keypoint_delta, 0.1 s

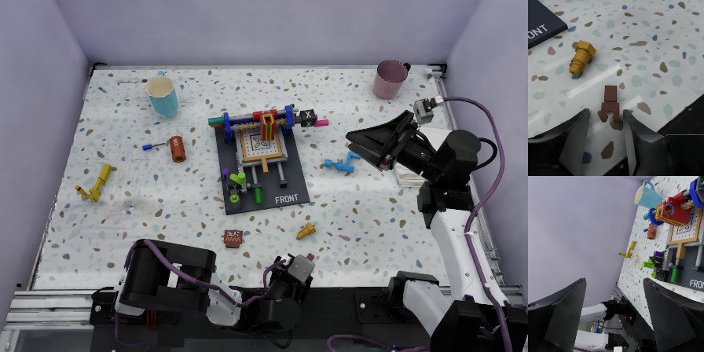R 184 663 449, -76 3 64, 26 93 26, 70. L 90 930 261, 54 26 80, 83 -2 -55, 39. Camera 949, 0 88 48, 100 0 0

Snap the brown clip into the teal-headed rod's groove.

R500500500499496499501504501 L501504500508501490503500499
